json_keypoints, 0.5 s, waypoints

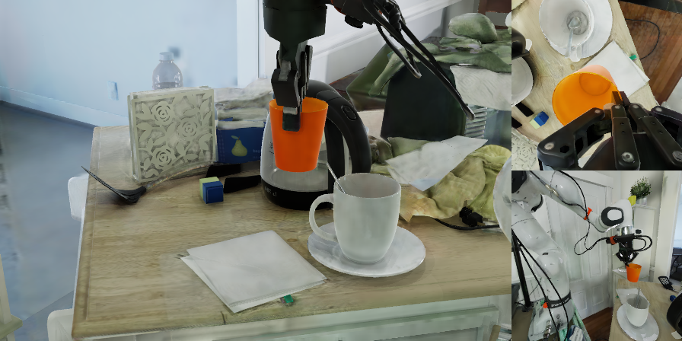R 354 -182 232, 3 -10 -99, -21 97 -11, 4. Camera 34 573 498, 41 -83 -38, -90 -44 0
{"arm": {"points": [350.2, -169.3, 351.6, 356.7, -193.3, 233.6, 351.9, -170.5, 231.0]}}

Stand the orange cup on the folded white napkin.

{"arm": {"points": [391.0, -131.2, 249.7, 394.9, -155.2, 131.8, 391.5, -135.5, 129.3]}}
